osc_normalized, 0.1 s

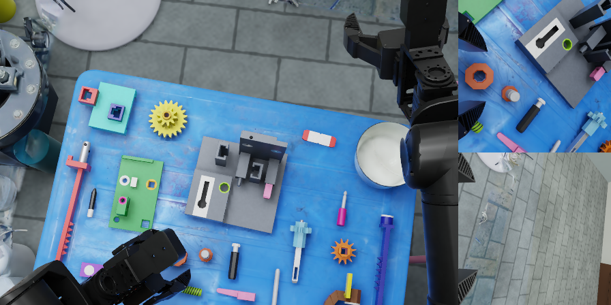R 586 -229 201, 80 12 -58, 17 -99 3, 94. L 213 95 28, 28 -41 -87, -84 -54 -1, 61. Camera 172 0 1089, 21 0 -98, 1 -100 0

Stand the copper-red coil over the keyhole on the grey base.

[0.000, 0.000, 0.000, 0.000, 0.000, 0.000, -1.00, 0.005, -0.007, -0.016, 0.000, 0.000, 0.000, -0.28]
